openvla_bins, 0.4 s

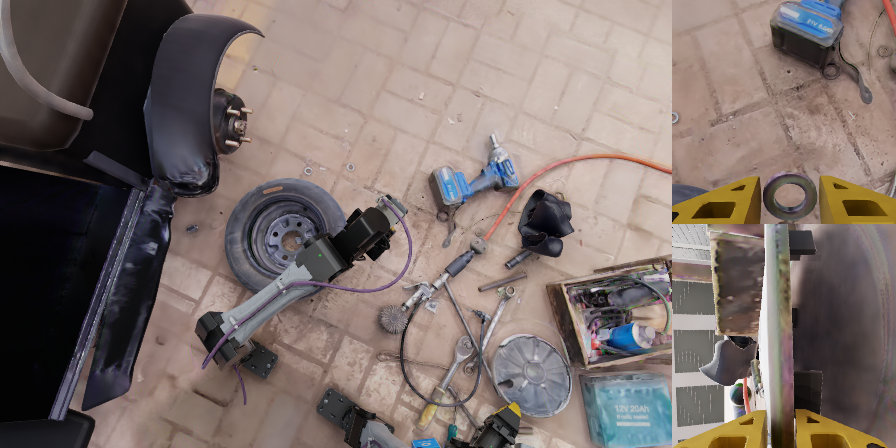R 441 459 1156, 67 -64 38, -6 47 88, 8. L 105 -3 1038, 51 -31 80, 69 70 -17, 21. Camera 1295, -1 -21 -98

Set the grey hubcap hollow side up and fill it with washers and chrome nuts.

129 137 113 105 166 113 0 128 128 128 129 128 127 0
